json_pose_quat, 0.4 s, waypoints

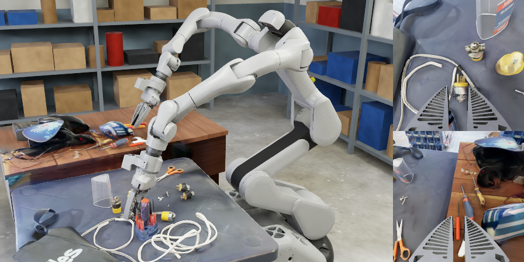R 573 -261 183, 56 14 -82, 23 -97 -1, 24. L 724 286 34, 37 1 -93, -67 -69 -28, 42. Camera 989 1682 864, -33 -88 -34, -94 35 0
{"right": {"position": [0.573, -0.261, 0.183], "rotation": [0.038, -0.948, -0.110, -0.298], "gripper": 0.024}, "left": {"position": [0.724, 0.286, 0.034], "rotation": [0.080, -0.903, 0.386, -0.173], "gripper": 0.042}}

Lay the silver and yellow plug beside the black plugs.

{"right": {"position": [0.573, -0.261, 0.182], "rotation": [0.037, -0.947, -0.116, -0.298], "gripper": 0.025}, "left": {"position": [0.726, 0.286, 0.029], "rotation": [0.079, -0.901, 0.388, -0.175], "gripper": 0.036}}
